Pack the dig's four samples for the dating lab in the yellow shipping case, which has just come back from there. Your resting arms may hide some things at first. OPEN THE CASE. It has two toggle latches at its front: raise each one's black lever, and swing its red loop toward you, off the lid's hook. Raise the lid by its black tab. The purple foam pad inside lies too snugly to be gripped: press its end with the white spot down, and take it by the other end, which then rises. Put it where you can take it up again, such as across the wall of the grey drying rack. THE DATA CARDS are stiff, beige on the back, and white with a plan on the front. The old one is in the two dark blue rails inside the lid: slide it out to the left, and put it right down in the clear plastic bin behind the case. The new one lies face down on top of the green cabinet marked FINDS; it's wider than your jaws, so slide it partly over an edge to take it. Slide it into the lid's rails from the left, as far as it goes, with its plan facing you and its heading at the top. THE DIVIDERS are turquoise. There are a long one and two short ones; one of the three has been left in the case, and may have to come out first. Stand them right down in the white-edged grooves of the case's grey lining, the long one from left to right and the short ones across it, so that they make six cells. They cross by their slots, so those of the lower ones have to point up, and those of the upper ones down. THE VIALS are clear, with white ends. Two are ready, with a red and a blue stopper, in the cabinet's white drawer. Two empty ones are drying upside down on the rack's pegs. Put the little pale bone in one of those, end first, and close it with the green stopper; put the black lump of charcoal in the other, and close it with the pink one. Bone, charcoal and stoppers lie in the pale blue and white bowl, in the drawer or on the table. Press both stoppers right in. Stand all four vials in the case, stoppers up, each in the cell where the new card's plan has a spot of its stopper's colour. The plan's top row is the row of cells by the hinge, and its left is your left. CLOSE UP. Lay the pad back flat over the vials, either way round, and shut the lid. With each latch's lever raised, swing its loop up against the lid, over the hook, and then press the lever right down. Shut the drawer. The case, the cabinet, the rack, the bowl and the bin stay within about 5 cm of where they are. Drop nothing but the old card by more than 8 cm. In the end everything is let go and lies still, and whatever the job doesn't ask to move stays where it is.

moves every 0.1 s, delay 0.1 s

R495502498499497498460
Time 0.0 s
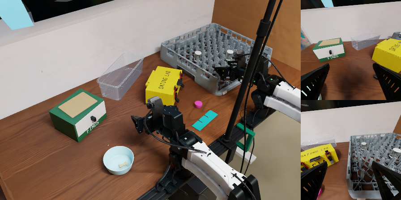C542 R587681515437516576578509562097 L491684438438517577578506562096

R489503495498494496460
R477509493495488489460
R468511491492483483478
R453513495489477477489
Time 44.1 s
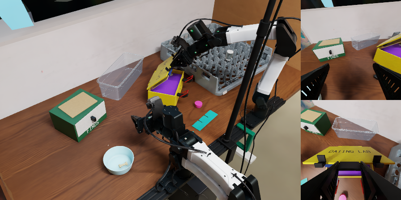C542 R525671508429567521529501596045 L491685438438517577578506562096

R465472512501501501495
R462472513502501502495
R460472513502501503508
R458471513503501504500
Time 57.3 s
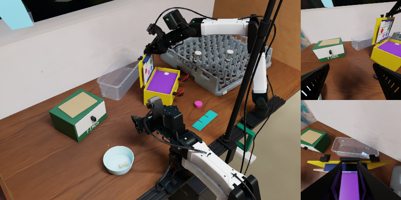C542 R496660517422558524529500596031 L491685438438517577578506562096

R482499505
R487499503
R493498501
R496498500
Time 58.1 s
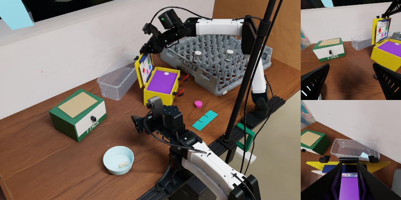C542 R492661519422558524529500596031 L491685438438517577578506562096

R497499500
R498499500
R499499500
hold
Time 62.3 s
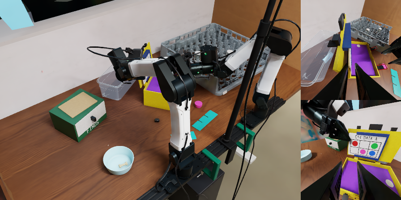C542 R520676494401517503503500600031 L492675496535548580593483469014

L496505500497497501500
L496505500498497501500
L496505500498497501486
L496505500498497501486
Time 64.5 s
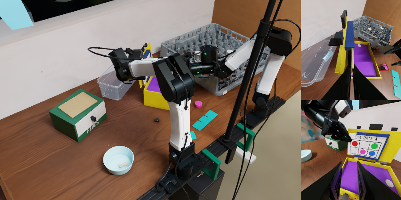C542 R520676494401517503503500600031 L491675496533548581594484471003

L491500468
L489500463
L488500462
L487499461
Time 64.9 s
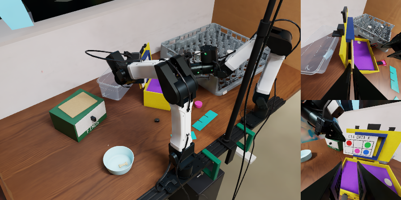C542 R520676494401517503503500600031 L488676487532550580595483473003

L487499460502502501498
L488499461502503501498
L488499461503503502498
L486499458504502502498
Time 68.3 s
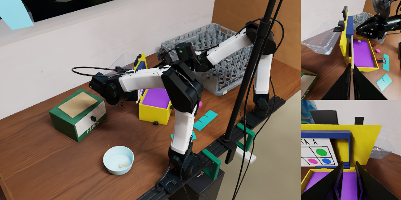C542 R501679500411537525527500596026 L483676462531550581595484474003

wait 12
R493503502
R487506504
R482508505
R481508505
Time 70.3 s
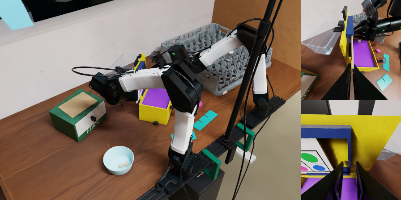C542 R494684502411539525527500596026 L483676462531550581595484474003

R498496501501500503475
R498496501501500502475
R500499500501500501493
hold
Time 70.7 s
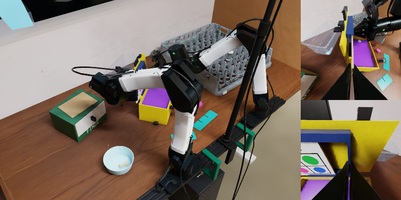C542 R494683502411537525527500596005 L483676462531550581595484474003

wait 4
R503500505 L500499499
R504500511 L500499498
R505500515 L500499497
R506500518 L499499496
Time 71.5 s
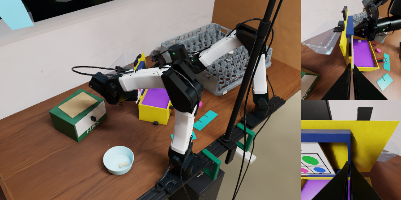C542 R494683502410537525527501596005 L483675462530550581595485474003

R508500524 L499499496
R509500529 L499499495
R510500533 L499499495
R512500536501503499496 L498499495
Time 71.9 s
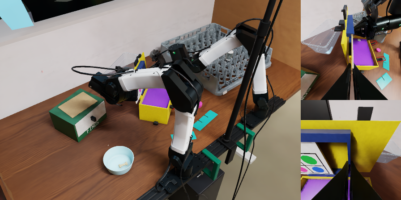C542 R493683502409536521523501597005 L483675461530551581595485474003

R513500542501504499496 L498499495
R514500547501506499496 L498499495
R514500546502508499496 L498499495
R514500546502510499495 L498499496
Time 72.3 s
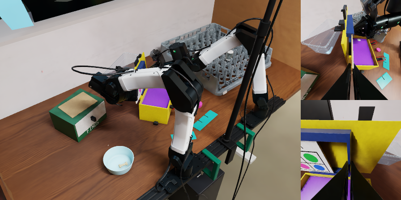C542 R494683502408536514516502599006 L483675461530551580595485473003

R514500546502512499495 L498499496
R514500546502512499495 L498499496
R514500546502512499495 L498499496
R514500546502512499495 L498499496
R514500547502512499495 L498499496
R514500547502512499495 L498499496
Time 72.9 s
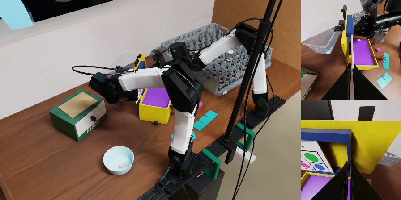C542 R494683502408536513515502599006 L483675461531551580595485473003

R514500547502514499495 L498499495
R514500548502515498495 L499499495
R515500550502516499495 L499498495502498498498
R515500551502517499495 L499498495502498498498
R515500551502518499495 L500498495502497498498
R515500552502519498495 L500498495502497498498
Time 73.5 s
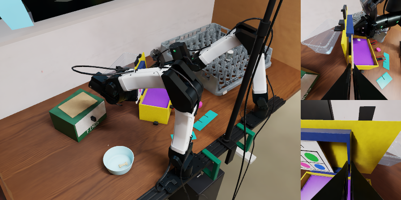C542 R494683502408536513515502599006 L483675461530551580595486473003

R516500552502520498495 L501498495502497498498
R514500545502518498495 L504499497502498497498
R513500539501516499495 L505499498501499496498
R512499538501515499495 L505499500501500496498
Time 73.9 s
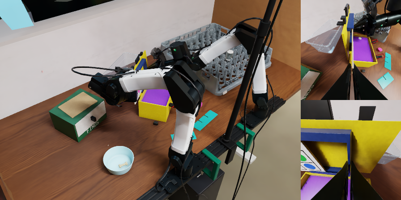C542 R494683507409536518520501598006 L482675460527551581596487476003

R513500538501515499495 L504499500501500497498
R513500538501515499496 L504500499
R513500538501515498496 L504499500
R513500538501515498496 L503499500
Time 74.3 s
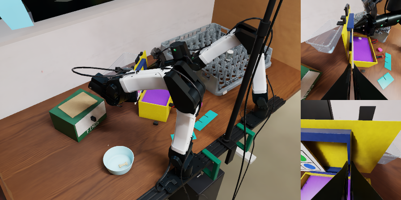C542 R494683507409536518520501598006 L482675460527551582596487476003

R512500538501515499495 L503499500
R512499538501515499496 L503499500
R514500542501515498496 L503499500
R515500546501515499496 L502499499500502498498
R516499549501514499496 L501499499500503498498
R517500553501514498496 L499499500501503498498
R518500555501514498496 L497498503501504500498
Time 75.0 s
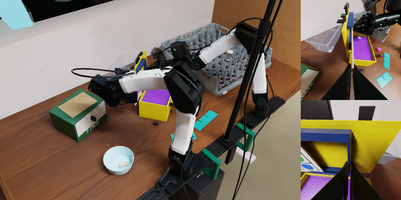C542 R495683509409536519521502598006 L482676458528551581596485476003

R517499553501513499496 L498498506501505499498
R514499544501510499496 L498498507502506500498
R512500536501507499496 L500497509503507500498
R510499531501505499496 L501496509503506500498
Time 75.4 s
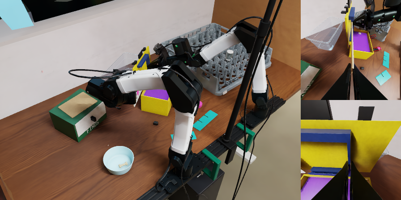C542 R498683518410536525527501596005 L481676456528553580596484476003

R509499531501505499496 L502496510504506500498
R509499532501504499496 L502495510504505499498
R509499532500504499496 L503495510503505499498
R510499532500504499496 L503495510503504498498
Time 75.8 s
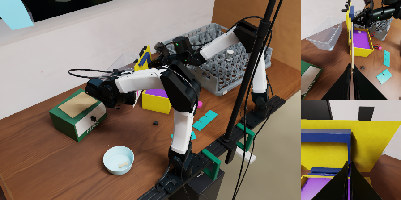C542 R499683521410536525527501596005 L480676457529553580596485475003

R510499531500504499496 L505496509503504499498
R509499527500504499496 L505496507503503498498
R507499523500504499496 L505496506503503499498
R506499520500504499496 L504497504502502499498
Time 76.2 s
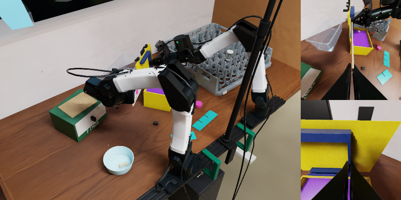C542 R500683525410536525527500596005 L480675458531551580595485473003

R506499519500504499496 L503498502
R506499519500504499496
R506499519500504499496
R506499517500504500496
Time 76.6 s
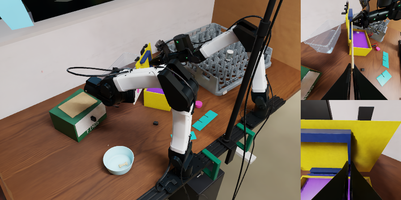C542 R501683527411537526528500596005 L481675459532550580595485472003

R505499512501503500496
R502500507
R500499502
hold
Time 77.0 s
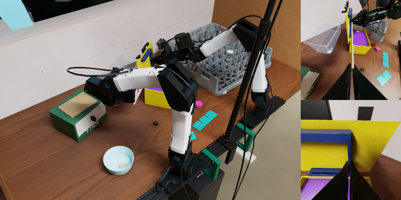C542 R502683530411537527530500596005 L481675459532550580595485472003

hold
R500499501500501500522 L493502499
R500499501500501500522 L487504497501500500498
R504497497500500500515 L470495500503501504498
R507497488 L458484502505502507498
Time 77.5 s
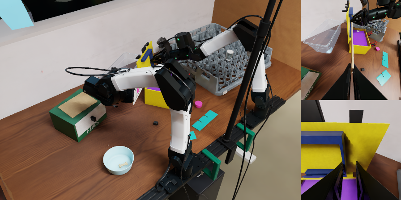C542 R503682532412537531533499595025 L478675459534550579594482471003

R519490484 L449463515508504517498
R531484480 L449450527510508524498
R532482480 L463458549510514530498
R525483482499497501500 L475475566509518533498
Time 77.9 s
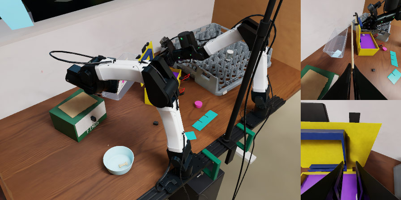C542 R509678532413536533534498594025 L461660468529549582593506464003

R514495481498495500500 L493504578504520532498
R508505480497495499500 L498523580501518531498
R505507481497494499500 L500535577499513530498
R504505481497494499500 L501539576498510530498
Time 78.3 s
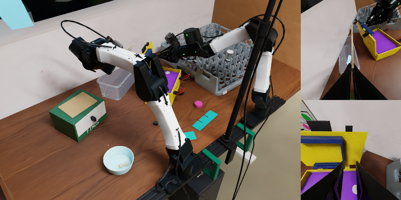C542 R512676531413536534535498594025 L461661497532552580573540445003

R503504481497494500500 L492534570494500531498
R503504481497494500500 L482527567492492534498
R501502483497495500500 L476530542493487526498
R499499486498495501500 L474536519494486518498
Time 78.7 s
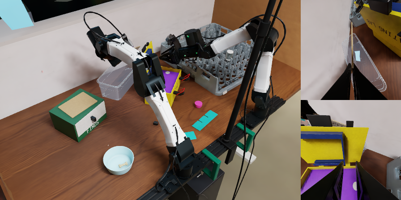C542 R514677530413537532534498594025 L464669522518560578554560441003

R499498490498497501500 L478547500493488508498
R498501493 L481555490492490502498
R498501495 L487551490494493501498
R499501498 L489548491496494501498
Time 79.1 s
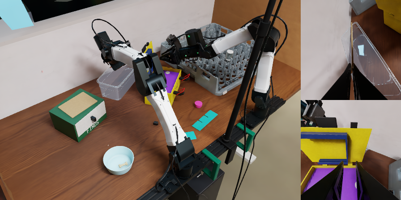C542 R513676528412536530531499595025 L460683524510563577553562443003

L490543491496494500498
L492539490496495500498
L492528491496495499498
L492522491495495499498
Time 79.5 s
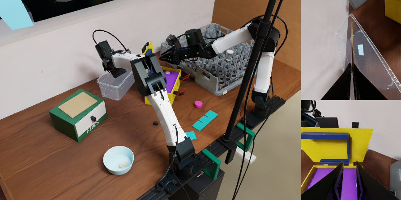C542 R513676528412536529531500595025 L460692524509563578553563443003

L491517492496495499498
L491516492496495499498
L492517492496495499498
L491516492496495499498
L492515492496495499498
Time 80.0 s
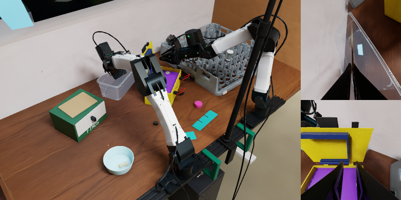C542 R513676528412537529532500595025 L460693524508564577554562443003

L493510494498496500498
L494506496
L497502498
hold
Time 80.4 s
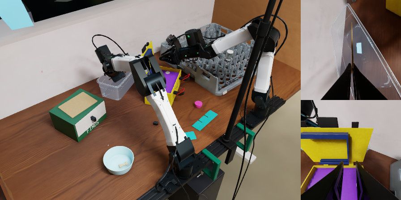C542 R513676528412537529532500595025 L458696522505565576556561444003

L501498500
L501498500
L501498500
L500497501
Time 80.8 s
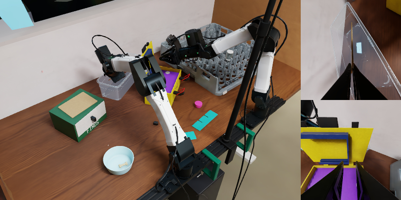C542 R513676528412537529531500595025 L458697522505565575556561444003

L501497501
L500497501
L501497501
L501497500
L501497500
L500497500
L501497500
L501497500
L501497500
L501497500
L501498500500501500528
L501498501500501500528
L500497501500501500518
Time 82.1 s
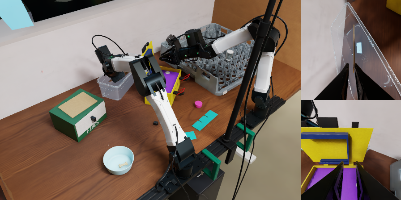C542 R513676528412537529532500595025 L458697522505565576556561444020

L500497501
L500496501
L499496502
L499490498
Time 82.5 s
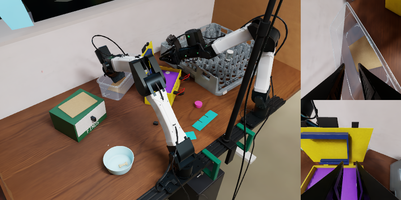C542 R513676528412537529532500595025 L458697522506566575556560443029

L498484495
L496470486501499501500
L493454479502498501500
L471449474503484497530
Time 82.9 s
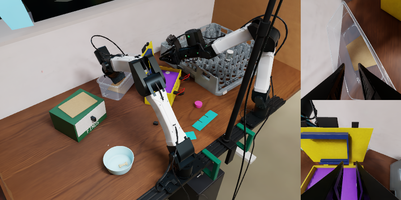C542 R513676528412537529532500595025 L458696517507569572558556441029

L450454473502471492530
L435470467500458485515
L427482460498451482500
L429488455498447480500
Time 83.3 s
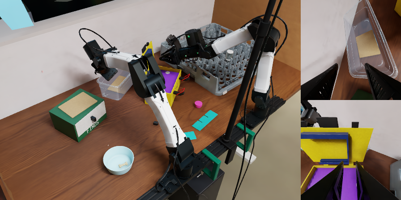C542 R513676528412537529532500595025 L442685507492568573580549464059

L430488453500445481500
L438492453501444480500
L444496453502443480500
L453500457503443479500
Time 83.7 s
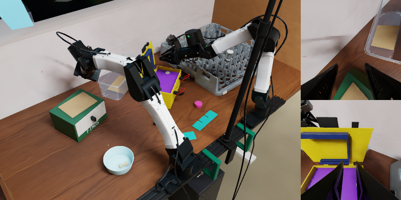C542 R513676528412537529532500595025 L423680493470572562595531511059

L459505460504443478500
L463512461504443478500
L465520459504442479500
L469529463503451484500
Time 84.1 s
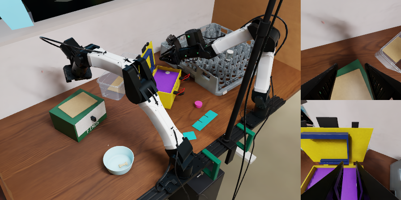C542 R513676528412537529532500595025 L414679481459579546581508558059

L473533467502459489500
L481535477500473493500
L488539485499483496500
L494538489497490496500
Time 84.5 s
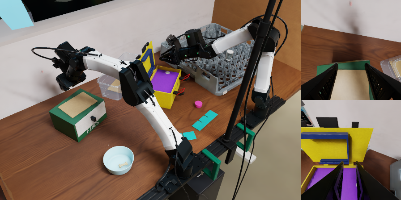C542 R513676528412537529532500595025 L407683476452579537561499579059

L499533490495493496500
L497521491496494498500
L497520492496495498500
L497520492495496498500
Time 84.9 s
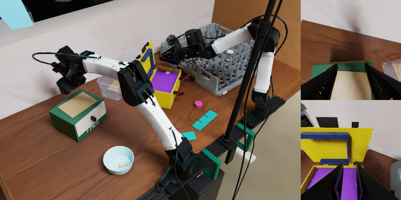C542 R513676528412537529532500595025 L407686475453581536559498581059

L497520492495496498500
L497519493496496498500
L499516494497497498500
L499509496
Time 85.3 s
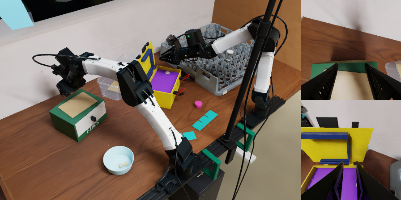C542 R513676528412537529532500595025 L407690474453583532556500583059

L499502499
L499498500
L499498501
hold
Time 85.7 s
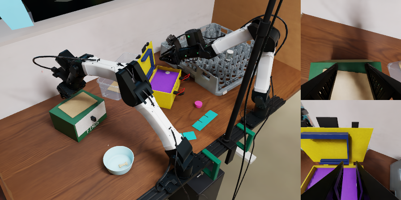C542 R513676528412537529532500595025 L407691473453583531555500583059

hold
L500498501
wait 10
L499503501
L499508501499501499500
L500513500
L501517500498501497500
L501513499
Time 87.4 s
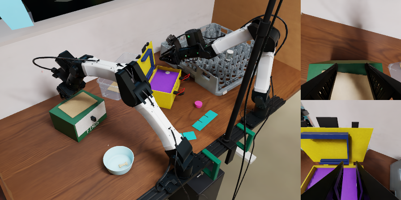C542 R513676528412537529532500595025 L406693473454583530555500583059

L501508499
L501504500
L501503500
L507504496
L513503493
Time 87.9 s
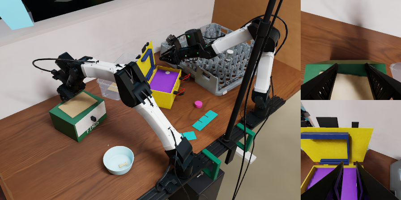C542 R513676528412537529532500595025 L406695473454583530555500583059

L521503488
L527502484499500498500
L529502482
L529502483498501498500
